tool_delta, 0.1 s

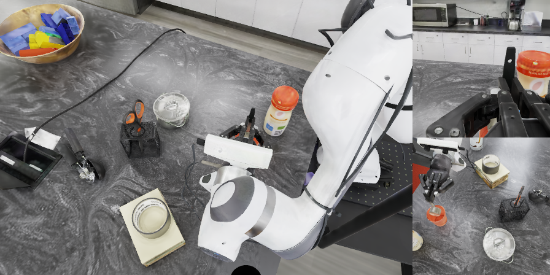R 115 558 406, 28 10 95, 96 0 -28, 10. Camera 737, 0 84 54, 100 0 0

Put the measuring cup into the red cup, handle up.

R461502506499498500490
